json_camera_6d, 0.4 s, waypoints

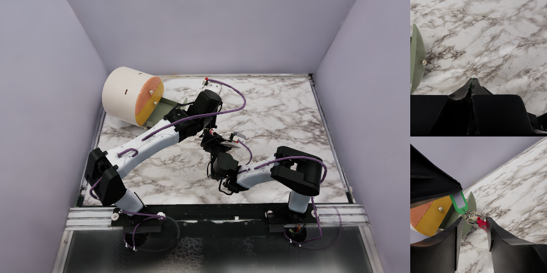R 28 -15 892, 1 -89 46, 80 28 53, 39. L 24 -74 858, 31 -36 88, 94 23 -24, 2. Camera 954, 0 -50 -87
{"right": {"position": [0.028, -0.015, 0.892], "rotation": [0.599, -0.361, -0.715, 0.801, 0.279, 0.530], "gripper": 0.039}, "left": {"position": [0.024, -0.074, 0.858], "rotation": [0.118, -0.906, -0.406, 0.944, 0.229, -0.236], "gripper": 0.002}}

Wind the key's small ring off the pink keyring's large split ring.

{"right": {"position": [0.027, -0.016, 0.891], "rotation": [0.608, -0.360, -0.708, 0.794, 0.278, 0.541], "gripper": 0.040}, "left": {"position": [0.024, -0.075, 0.856], "rotation": [0.115, -0.905, -0.409, 0.944, 0.228, -0.239], "gripper": 0.000}}
